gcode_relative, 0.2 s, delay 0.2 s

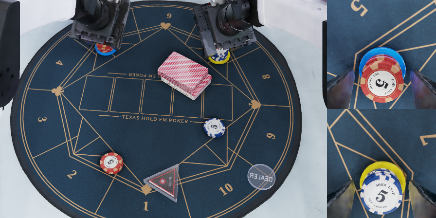R 516 -79 25, 51 24 -83, 40 -92 -3, 57. L 528 170 22, 55 -14 -82, -25 -97 -1, 58. Camera -127 16 731, 56 2 -83, 4 -100 0

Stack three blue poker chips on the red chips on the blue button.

T1 G91 G1 X-3.4 Y-3.0 Z21.8 A-0.1 B0.1 C-0.3 S58.1
T2 G91 G1 X-16.5 Y-15.9 Z9.8 A0.2 B0.0 C-2.0 S58.4
